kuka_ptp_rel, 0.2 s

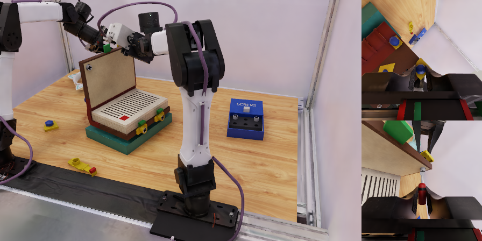R joints 39 90 70 1 -10 -61, 392 5 262, 62 71 -33, 59 -14 80, 21. L joints -5 111 102 -45 47 -78, 439 113 253, 32 -77 -55, 70 -20 69, 27. Camera -556 -440 623, 81 26 -52, 30 -95 0

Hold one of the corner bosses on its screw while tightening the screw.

R: PTP_REL {A1 -0.02, A2 0.04, A3 0.12, A4 -0.02, A5 0.03, A6 0.04}
R: GRIP(0.0)
L: PTP_REL {A1 -0.30, A2 -0.19, A3 -0.37, A4 0.57, A5 -0.16, A6 -0.39}
L: GRIP(0.0)
